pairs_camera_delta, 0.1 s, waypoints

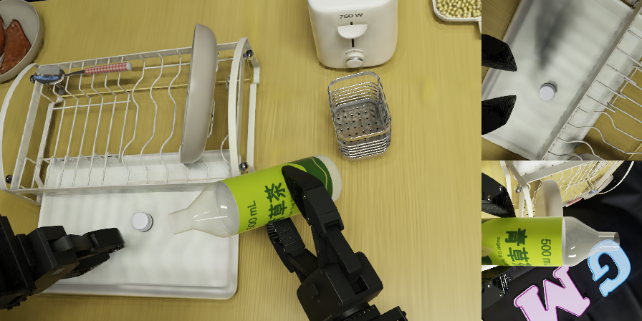R 45 30 561, -43 -79 44, 25 -57 -79, 61. L -194 135 704, 40 7 91, 77 -57 -29, 34. Camera 718, -26 -36 -90

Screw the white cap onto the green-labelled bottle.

R: position x=-7 y=+15 z=+12 rotation rx=-3.9 ry=-7.1 rz=+3.7 grip=-40 | L: position x=+3 y=-10 z=+4 rotation rx=-0.8 ry=+0.1 rz=+5.1 grip=+1
